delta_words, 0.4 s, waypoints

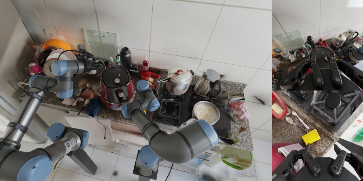R 63 1094 674, 9 99 10, 37 5 -93, 88. L -228 744 772, 49 57 66, 81 0 -59, 43. Camera 1227, 0 79 61, 100 0 0

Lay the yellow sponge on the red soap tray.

R right 7 down 25 away 31 tipnear 1 cw 36 tipleft 4 close 1 L tipaway 0 open 1
